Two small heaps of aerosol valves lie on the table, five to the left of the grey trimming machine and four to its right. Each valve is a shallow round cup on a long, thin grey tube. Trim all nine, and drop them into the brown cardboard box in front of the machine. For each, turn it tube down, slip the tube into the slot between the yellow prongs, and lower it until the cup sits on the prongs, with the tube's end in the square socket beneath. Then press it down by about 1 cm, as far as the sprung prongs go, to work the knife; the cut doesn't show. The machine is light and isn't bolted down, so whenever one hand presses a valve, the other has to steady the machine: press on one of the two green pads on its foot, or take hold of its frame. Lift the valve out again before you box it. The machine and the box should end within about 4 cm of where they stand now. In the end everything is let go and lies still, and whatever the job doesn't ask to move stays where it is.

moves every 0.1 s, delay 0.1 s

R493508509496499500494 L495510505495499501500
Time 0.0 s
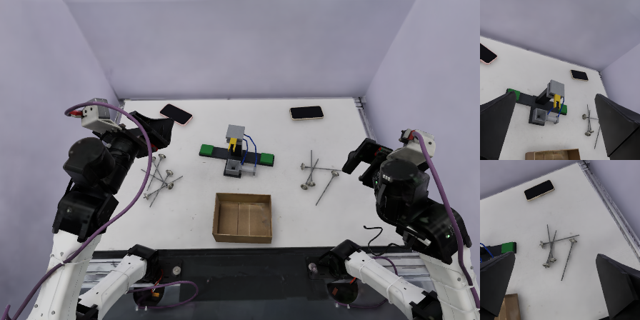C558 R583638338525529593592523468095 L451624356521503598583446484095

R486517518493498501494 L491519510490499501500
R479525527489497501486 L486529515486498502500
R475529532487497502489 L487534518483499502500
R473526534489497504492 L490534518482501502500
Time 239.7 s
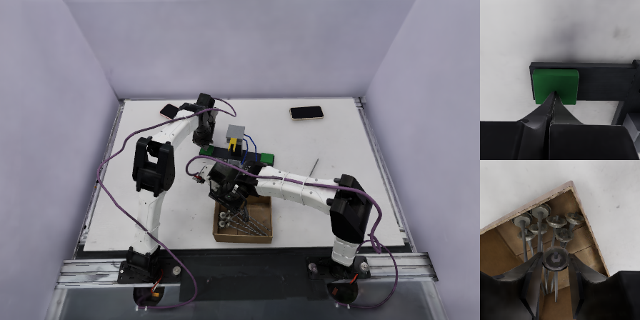C558 R495705333467592520551500586031 L466724404507595529599498483000

R494501502500496503490 L501530504
R495498503501497503490 L501530504
R495496504501498504490 L501530504
R495494504502498504516 L501530504
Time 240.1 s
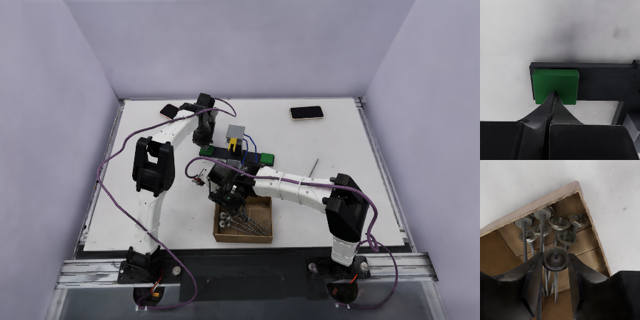C558 R495707333467593518549501587031 L466724404507595529599498483000

R495493504502499504516 L501530504
R495493504503499504515 L501530504
R495493504503499504500 L501530504
R496493504502499504500 L501530504
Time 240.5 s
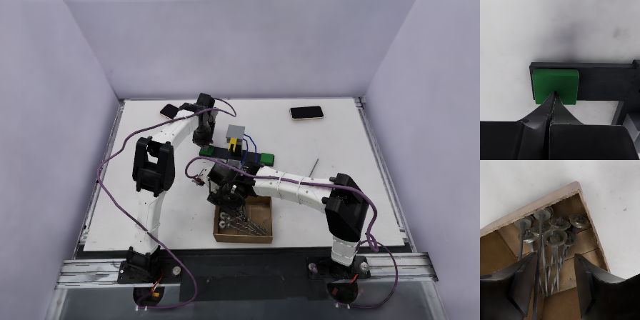C558 R495707333467593517549501587045 L466724404507595529599498483000

R496493503502499503500 L501530504
R497492503502500503500 L501530504
R498493501 L501530504
R499493500 L501530504
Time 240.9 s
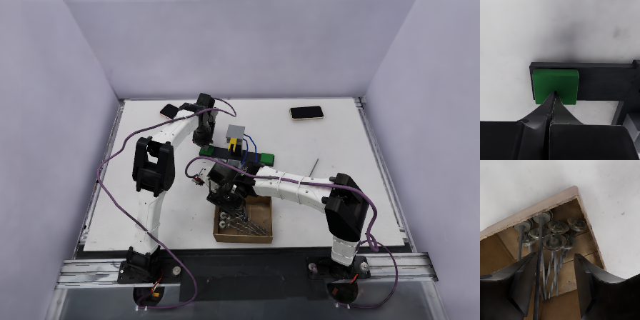C558 R494707334466592518548501588045 L466724404507595529599498483000

R499494500 L501530504
R500494500 L501530504
R500496500 L501530504
R500498500 L501530504
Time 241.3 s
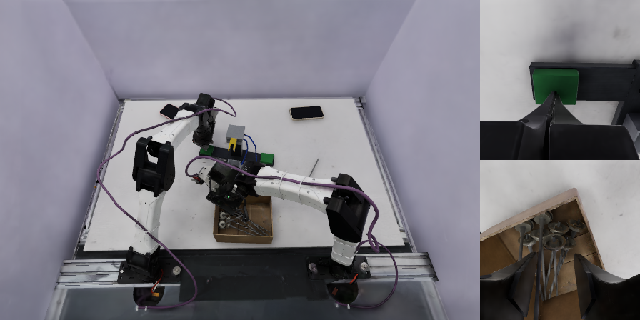C558 R494706334464591519548501588045 L466724404507595529599498483000

L501530504
L501530504
L501530504
R500483499 L501530504
R500466499 L501530504
R500443499 L501530504
R499425500 L501530504
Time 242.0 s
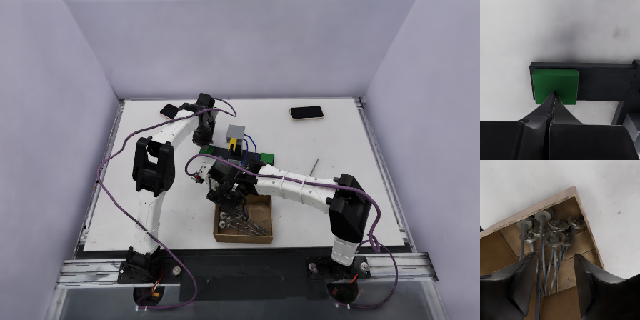C558 R493702334464591519548501588045 L466724404507595529599498483000

R516446503499495497500 L501530504
R535477505497491492500 L501530504
R551509508496487487500 L501530504
R555518512496484487500 L501530504
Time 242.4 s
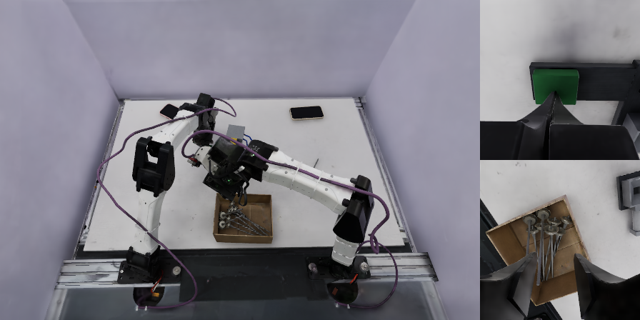C558 R495684337460589521546500589045 L466724404507595529599498483000

R552517511497481489500 L501530504
R536510506498483493500 L501530504
R533509506498482494500 L501530504
R534511507498481494500 L501530504
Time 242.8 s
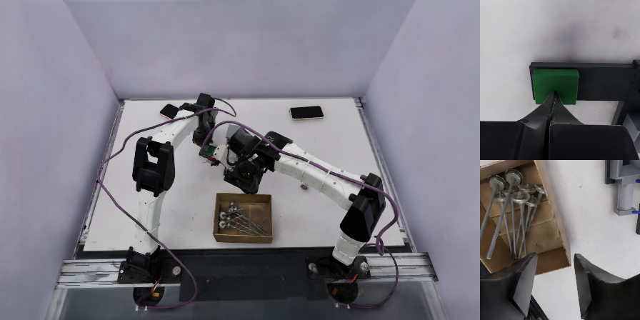C558 R510688344466593516534496594045 L466724404507595529599498483000

R541515509497480493500 L501530504
R534513507497484494500 L501530504
R533512506497483494505 L501530504
R533512506497482494505 L501530504
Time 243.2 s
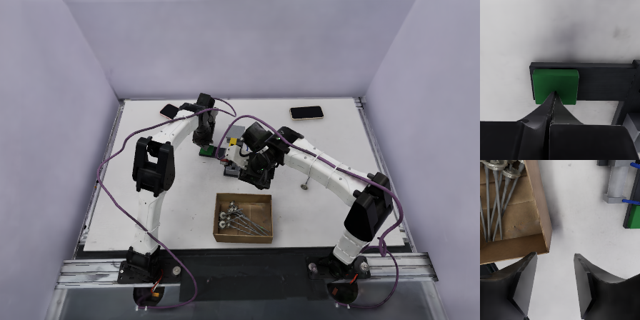C558 R520691349469594512523495597045 L466724404507595529599498483000

R540515508496480494500 L501530504
R534513505496484494500 L501530504
R534513504496483494500 L501530504
R533513504496481495500 L501530504
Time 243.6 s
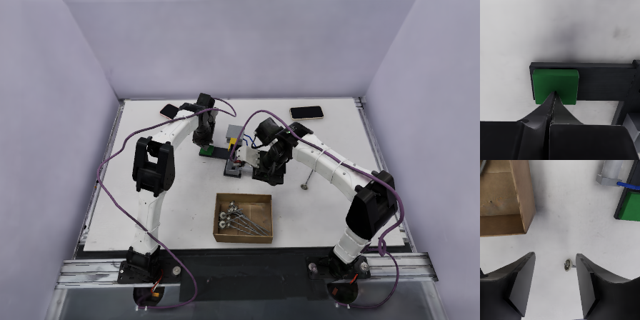C558 R530694354473596509510494599049 L466724404507595529599498483000

R539516506496480494500 L501530504
R533513504496485495500 L501530504
R532514504496483495500 L501530504
R532515504495482495500 L501530504
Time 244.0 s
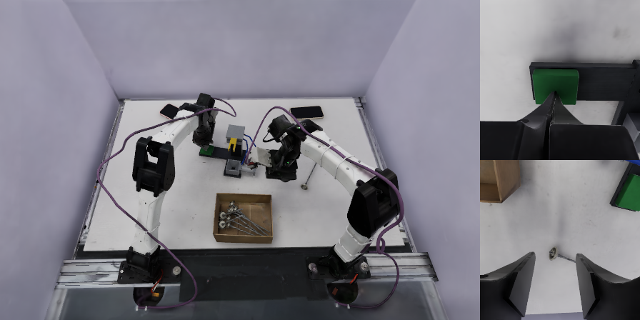C558 R541697359476597506497493600049 L466724404507595529599498483000

R539518506495480494500 L501530504
R533517503494485494500 L501530504
R532520502494483493500 L501530504
R532523503493482493500 L501530504
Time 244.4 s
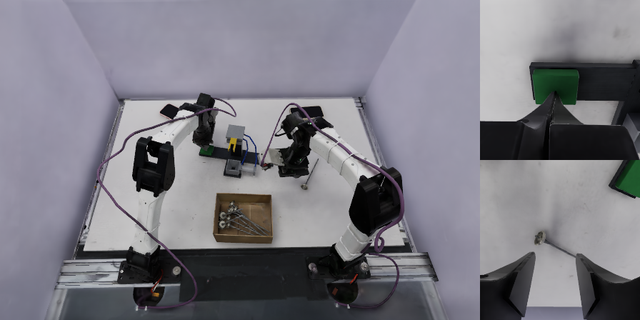C558 R551699364479598505484492598049 L466724404507595529599498483000

R537527505493481492500 L501530504
R535525505492485492500 L501530504
R529526502492485492505 L501530504
R522525500493486493505 L501530504
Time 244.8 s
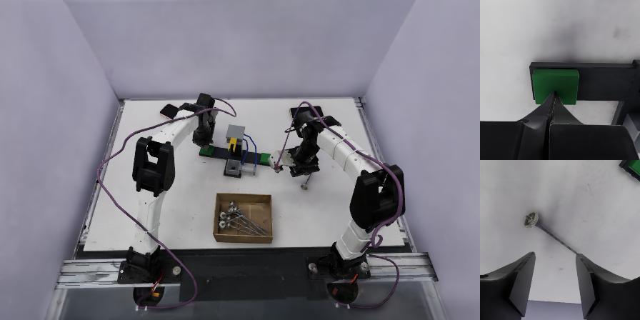C558 R560703368483598503471492595050 L466724404507595529599498483000

R521525499493487494500 L501530504
R520524499493490494500 L501530504
R517522500493491495500 L501530504
R513521499493493496500 L501530504
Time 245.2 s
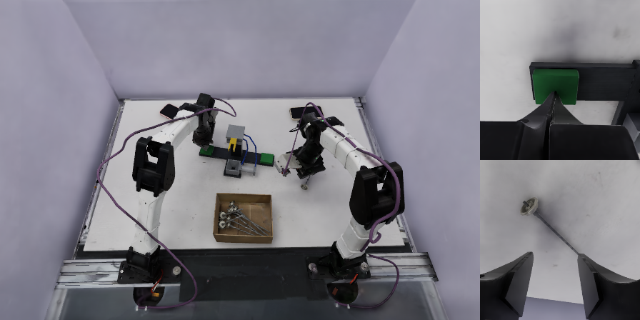C558 R566706370486599501461494592053 L466724404507595529599498483000

R512520497493494496500 L501530504
R512519496493494496500 L501530504
R512519496493495496500 L501530504
R511519496493495496500 L501530504
